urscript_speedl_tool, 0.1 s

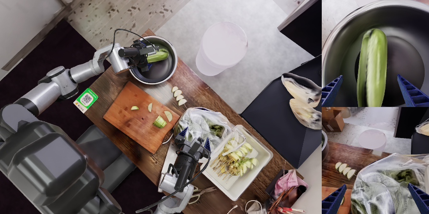R 165 1093 -57, 38 57 73, 88 1 -47, 103. L -68 1235 352, 48 83 29, 27 17 -95, 95. Camera 1325, 0 100 6, 100 0 0

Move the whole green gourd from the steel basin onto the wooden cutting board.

speedl(in_tool([0.000, 0.000, 0.000, 0.00, 0.00, 0.00]), a=5) # right
rq_move(0) # right
speedl(in_tool([0.000, 0.000, 0.000, 0.00, 0.00, 0.00]), a=5) # left
rq_move(22) # left
